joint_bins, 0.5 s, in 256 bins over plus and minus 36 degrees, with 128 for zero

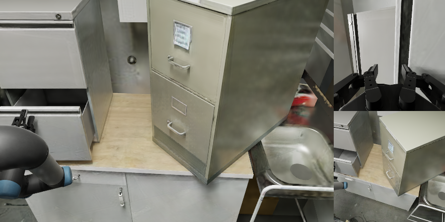R joints -160 -49 112 -269 -106 83, 566 279 339, 91 4 41, 41 2 -91, 49. Camera -208 -288 976, 79 3 -61, 4 -100 0

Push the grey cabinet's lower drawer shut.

128 128 128 128 128 128 137
